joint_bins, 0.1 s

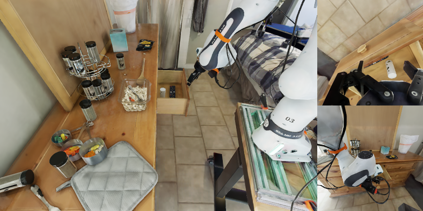R joints -62 19 17 -147 4 182 -25, 377 -349 -67, 26 -12 -96, 41 91 -1, 88. Camera 387 509 507, 17 -71 -69, -97 -24 0

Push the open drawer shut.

131 128 123 126 126 127 128 255
